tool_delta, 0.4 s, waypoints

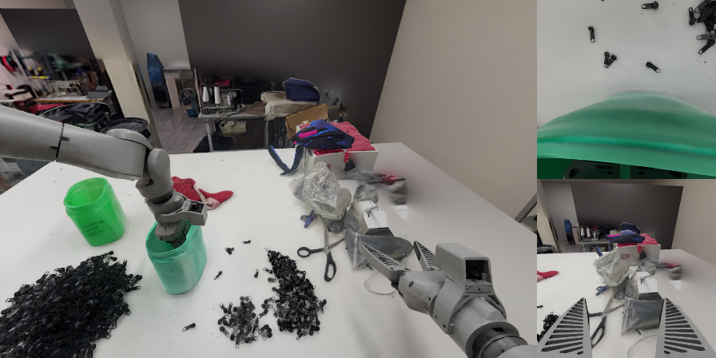R 281 415 335, -2 36 93, 100 1 1, 119. L -259 560 447, 1 99 14, -4 14 -99, 10. Base. Camera 628, 0 55 83, 100 1 0

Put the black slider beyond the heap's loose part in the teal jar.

R500500500500500500499 L500500500500499499520 B500500501
